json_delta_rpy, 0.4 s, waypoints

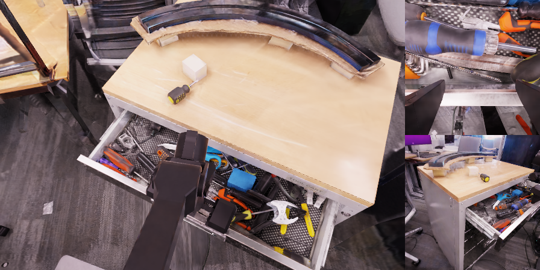R 261 71 -54, 15 -2 -99, 2 -100 2, 77. Camera 107 -30 591, 45 23 -87, 46 -89 0

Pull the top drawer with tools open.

{"arm": {"position": {"x": -51.3, "y": -0.1, "z": -3.4}, "rotation": {"roll": 0.0, "pitch": -0.4, "yaw": 0.7}, "grip": 0.90}}
